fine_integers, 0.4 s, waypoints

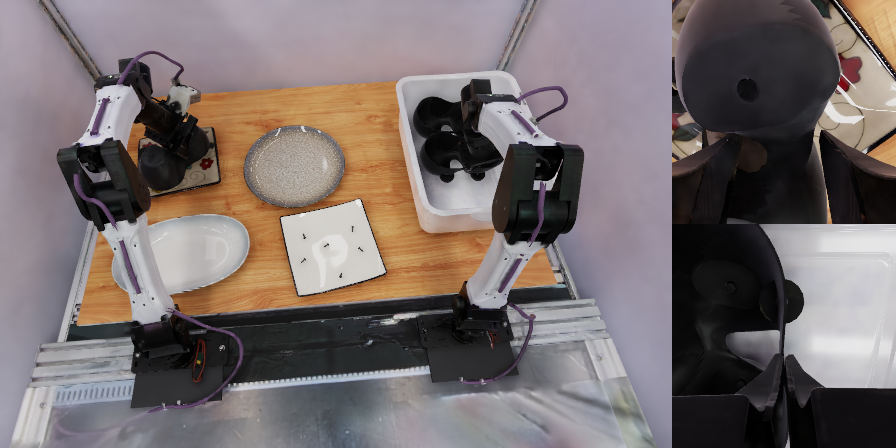R 372 -393 87, 15 -46 -88, -99 -1 -16, 4. L 504 347 77, 31 -20 -93, -59 -81 -3, 55. Camera -166 -18 847, 47 -3 -88, -8 -100 -1
37232,-39260,8746,19826,-20455,6569,414,50368,34665,7723,28458,-9396,5579,5533

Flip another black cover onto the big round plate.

37389,-38150,9356,20272,-20467,6464,0,50374,34358,10996,27507,-9216,7538,5584
